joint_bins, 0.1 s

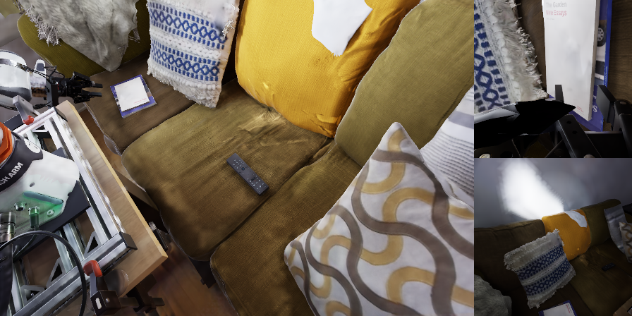R joints 102 71 -15 -95 -54 133 65, 188 516 248, 78 -15 -61, -59 14 -79, 39. Camera 253 -470 893, 21 44 -87, 77 -63 -13

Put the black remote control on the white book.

127 128 128 128 129 128 127 115
